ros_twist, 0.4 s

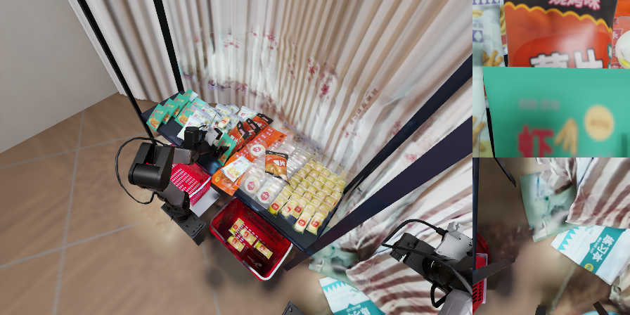R 275 -354 306, 45 1 -89, -1 -100 -1, 94. L 354 403 109, 90 -12 -42, -16 -99 -5, 93. Camera -85 -67 867, 45 38 -81, 65 -76 0

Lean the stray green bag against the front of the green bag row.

right_twist: {linear: {x: 0.000, y: 0.000, z: 0.000}, angular: {x: 0.00, y: 0.00, z: 0.00}}
right_gripper: {position: 0.094}
left_twist: {linear: {x: 0.002, y: -0.002, z: -0.078}, angular: {x: -0.11, y: 0.21, z: 0.01}}
left_gripper: {position: 0.094}
